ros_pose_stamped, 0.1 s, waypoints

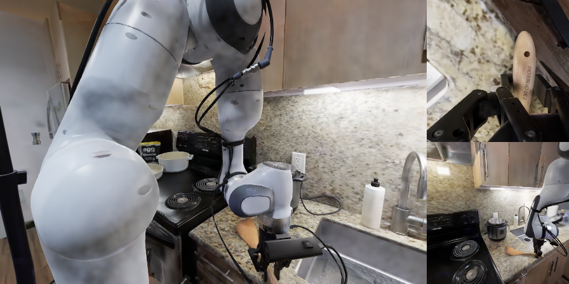R 377 -95 13, 0 0 -100, -77 64 0, 32. Camera -52 -274 496, 72 67 -17, 67 -74 -3
pose: {position: {x: 0.3769, y: -0.0952, z: 0.0128}, orientation: {x: 0.424, y: -0.906, z: -0.002, w: 0.000}}
gripper: {position: 0.0318}

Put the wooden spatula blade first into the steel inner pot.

pose: {position: {x: 0.3911, y: -0.0958, z: 0.0728}, orientation: {x: 0.429, y: -0.903, z: -0.001, w: -0.002}}
gripper: {position: 0.0010}
